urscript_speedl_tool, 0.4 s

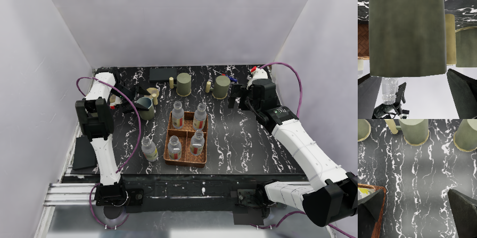R 261 627 464, -6 52 85, 100 7 3, 90. L -170 741 534, 61 80 -1, 1 1 100, 90. Camera 853, -1 86 50, 100 1 0

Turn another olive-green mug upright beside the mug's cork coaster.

speedl(in_tool([0.013, -0.100, 0.100, 0.17, -0.04, -0.13]), a=5) # right
rq_move(2) # right
speedl(in_tool([-0.025, -0.052, -0.021, 0.11, 0.40, 0.42]), a=5) # left
rq_move(0) # left
